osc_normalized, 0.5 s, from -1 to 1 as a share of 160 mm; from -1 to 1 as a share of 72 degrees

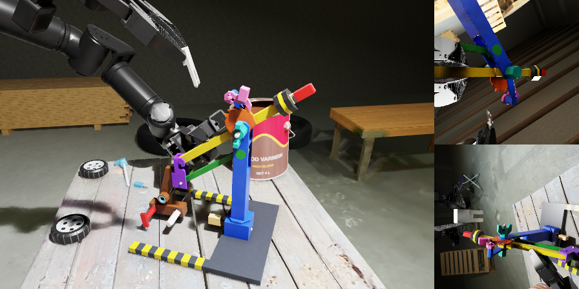R 455 -106 396, 73 -19 -66, 29 96 4, 22. L 509 -16 204, 17 -90 40, -53 26 81, 16. Camera 424 -588 467, 16 90 -41, 99 -17 0

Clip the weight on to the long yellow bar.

[0.013, 0.025, 0.162, -0.027, -0.049, -0.004, 1.00, 0.000, 0.000, 0.000, 0.000, 0.000, 0.000, 1.00]
